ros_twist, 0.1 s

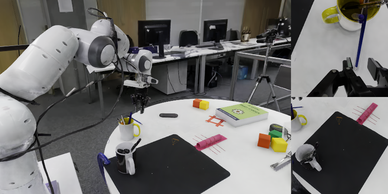R 565 360 106, -24 -16 -96, -44 90 -4, 35. Camera 123 -586 615, 42 82 -37, 88 -47 -3

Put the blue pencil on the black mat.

twist: {linear: {x: -0.006, y: 0.000, z: -0.026}, angular: {x: -0.02, y: 0.13, z: 0.01}}
gripper: {position: 0.034}
